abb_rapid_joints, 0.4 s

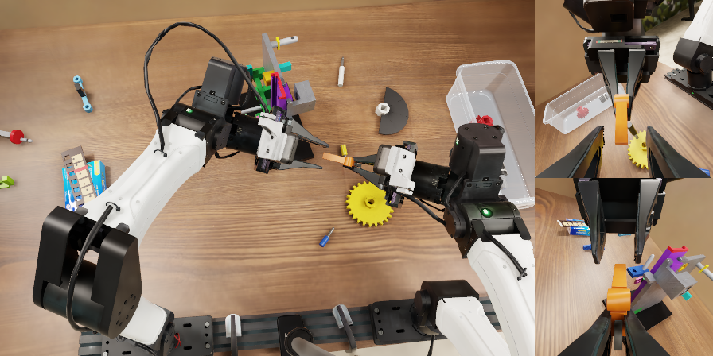R joints -2 49 31 -15 -61 -52, 234 -109 234, 44 86 -26, 87 -33 36, 9. L joints -26 93 68 -28 75 75, 246 -50 256, -28 -94 -20, -86 34 -38, 33. Camera -41 47 891, 37 -2 -93, -8 -100 -1
T_ROB_R: MoveAbsJ [-2.2,48.9,31.2,-14.7,-60.9,-52.0], vmax, fine, tool0;
T_ROB_R: g_MoveTo 9.3;
T_ROB_L: MoveAbsJ [-25.9,93.4,67.5,-27.6,75.0,75.5], vmax, fine, tool0;
T_ROB_L: g_MoveTo 33.0;

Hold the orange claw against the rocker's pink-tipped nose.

T_ROB_R: g_MoveTo 0.0;
T_ROB_L: MoveAbsJ [-27.9,93.3,65.8,-20.3,72.4,68.4], vmax, fine, tool0;
T_ROB_L: g_MoveTo 34.0;
